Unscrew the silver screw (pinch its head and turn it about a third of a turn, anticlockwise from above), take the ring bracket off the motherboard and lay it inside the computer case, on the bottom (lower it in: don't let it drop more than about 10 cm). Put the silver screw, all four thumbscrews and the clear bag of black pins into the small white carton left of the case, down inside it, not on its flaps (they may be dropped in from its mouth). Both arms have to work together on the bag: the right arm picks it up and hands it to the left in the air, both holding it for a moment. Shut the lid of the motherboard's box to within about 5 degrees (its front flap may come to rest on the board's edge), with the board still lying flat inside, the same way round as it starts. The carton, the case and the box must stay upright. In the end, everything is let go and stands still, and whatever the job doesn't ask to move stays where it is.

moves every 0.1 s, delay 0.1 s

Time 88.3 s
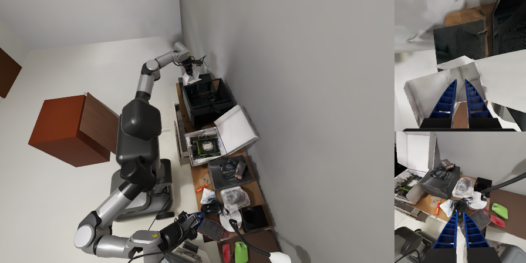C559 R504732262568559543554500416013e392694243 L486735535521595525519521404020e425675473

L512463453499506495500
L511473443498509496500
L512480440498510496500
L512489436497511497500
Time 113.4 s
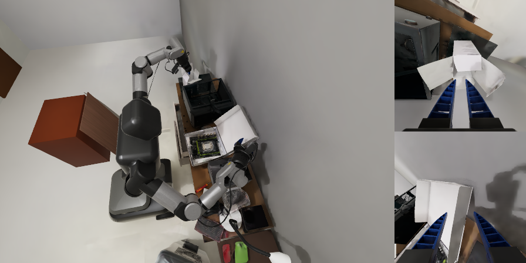C559 R577727364546539580575531442066e491711271 L479722519522594525445491583023e408667471

L469504443498507507500
L471511442498507507500e471471478
L476521440497508508500e480474480
L478526442496508509500
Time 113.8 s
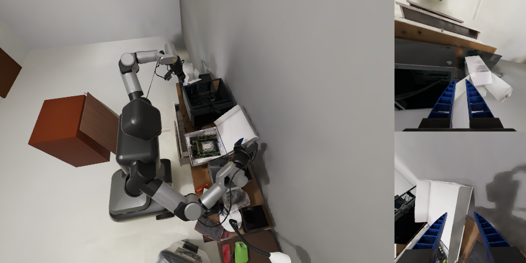C559 R577727364546539580575531442066e491711271 L468725498516597520453490588023e395657465

L486533442494509507500
L490535443494508505500
L495538443494508503500
L499539445494509501500
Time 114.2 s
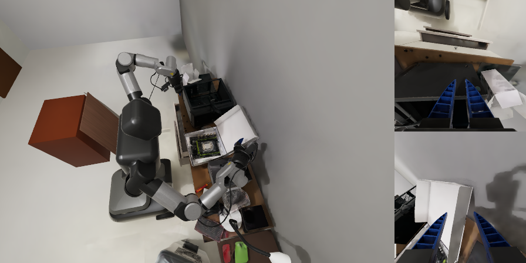C559 R577727364546539580575531442066e491711271 L463740472510599510465494593023e394654463

L505541445494508499500e514504507
L508541445494507498500e520509511
L515540447496506495500
L522538450498504491500
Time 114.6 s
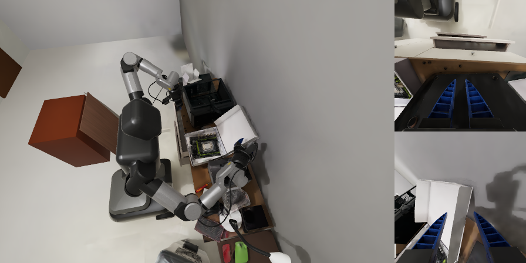C559 R577727364546539580575531442066e491711271 L466755453514599503472501596023e399658466

L529531458500502488500
L533525465502500486500
L529523476503499488500
L521523483502499491500
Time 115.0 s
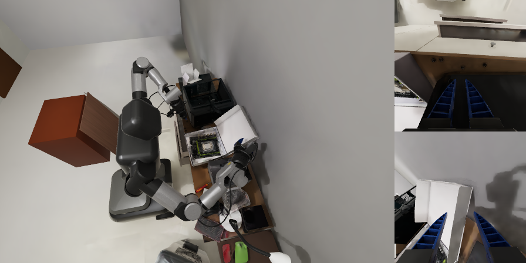C559 R577727364546539580575531442066e491711271 L479767438531595505472504596023e410672473

L509514493501499496500
L501505496
hold
hold
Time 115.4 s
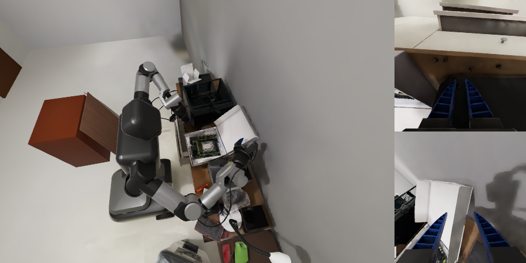C559 R577727364546539580575531442066e491711271 L482772435536593506471505596023e415680475

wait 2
L488500510500506506500
L476501519501512512500
L484500519502506508500
L496500507
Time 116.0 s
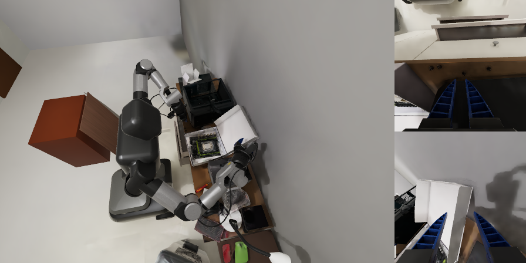C559 R577727364546539580575531442066e491711271 L477772439527596504481501598023e412676474

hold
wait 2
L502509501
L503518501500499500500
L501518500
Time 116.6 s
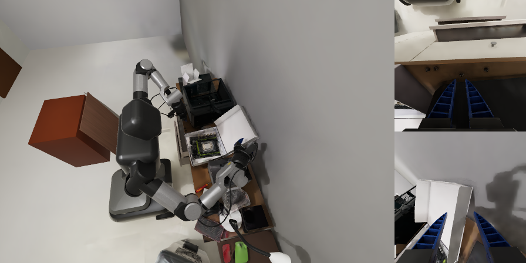C559 R577727364546539580575531442066e491711271 L477774440527596504481501598023e412676475

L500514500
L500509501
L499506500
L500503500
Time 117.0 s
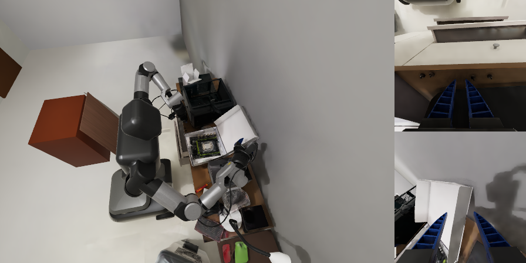C559 R577727364546539580575531442066e491711271 L477779440526596504481501598023e414681475

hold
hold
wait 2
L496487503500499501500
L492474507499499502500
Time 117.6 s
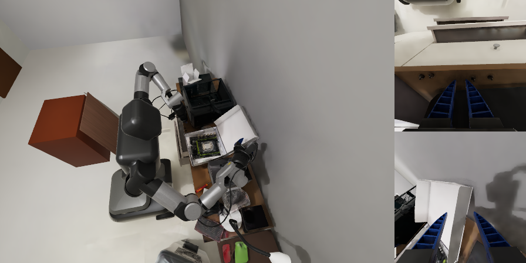C559 R577727364546539580575531442066e491711271 L476779440525597504480501598023e414680475

L491476514500498502500
L487488520500496503500
L491496513500497502500
L497499506
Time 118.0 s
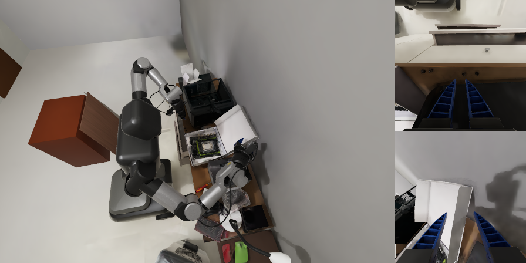C559 R577727364546539580575531442066e491711271 L472772445522598504477501597023e409670473

hold
hold
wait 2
L501508501
L502517501500498500500
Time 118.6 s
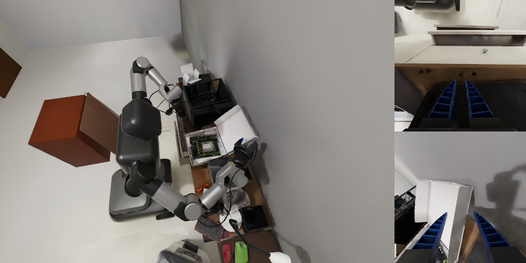C559 R577727364546539580575531442066e491711271 L472773446522597505476501597023e409671473

L500519500
L499514500
L499509501
L499506500
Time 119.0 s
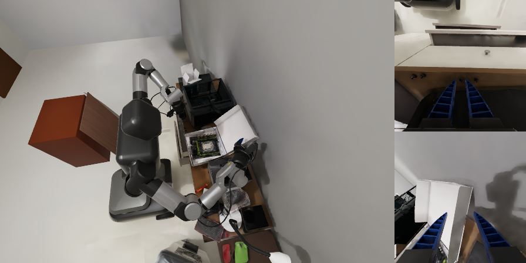C559 R577727364546539580575531442066e491711271 L473778447521598505475501597023e411675474

L500503500
hold
hold
hold
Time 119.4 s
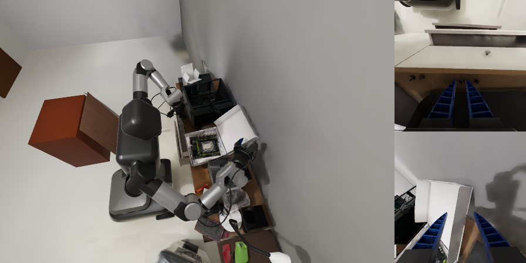C559 R577727364546539580575531442066e491711271 L473779447521598505474501597023e411676474

hold
L499501500500500500477
L499500500500500500477
L500500500500500500490
L500500500500500500490
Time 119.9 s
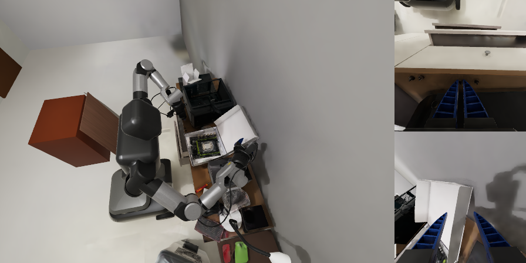C559 R577727364546539580575531442066e491711271 L473779447521598505474501597010e409673473

L500500500500500500490
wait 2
L497479503501499500490
L494458506
L495444520504499499490
L493442531505499500490
L492443540506498500490
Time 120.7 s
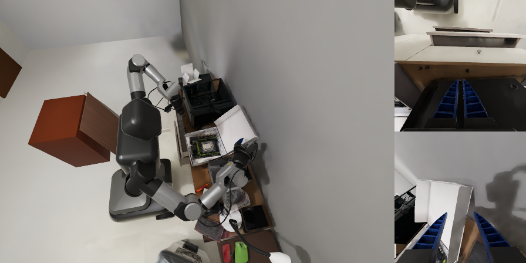C559 R577727364546539580575531442066e491711271 L468761453518598508474497596010e402659467

L493444545506496499491e472460466
L493447548505495500490e477471471
L493450551505495500490
L499455555503495499490
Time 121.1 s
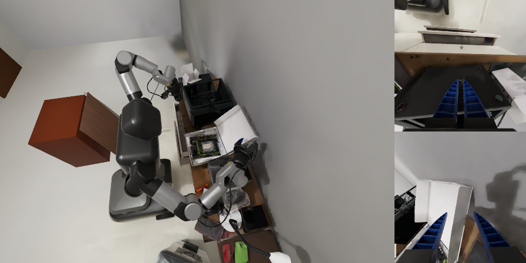C559 R577727364546539580575531442066e491711271 L464739472517597515470490595010e393648458

L503460558502494498491
L512469560502493497491
L518475561502494496490
L524483561502495495491
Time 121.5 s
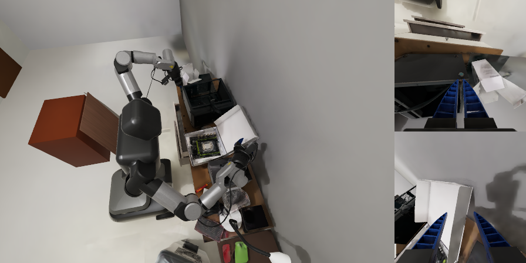C559 R577727364546539580575531442066e491711271 L467727493518597519463489592010e393649459

L527488562502494494491
L529497560502494495491
L530503559502495496491
L529519552501496497491
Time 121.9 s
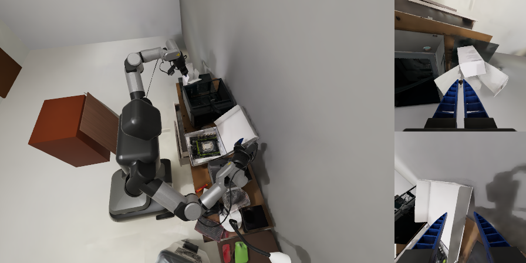C559 R577727364546539580575531442066e491711271 L477723519522594525455487589010e405662468

L528530546500496497491
L521536528
L515537511498499499491e520526502
L504522505
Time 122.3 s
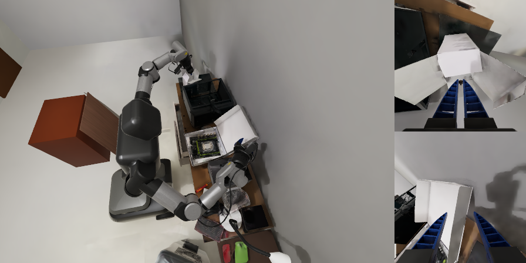C559 R577727364546539580575531442066e491711271 L486736535523594526452487587010e421681475

L502508501
L501498501
hold
hold
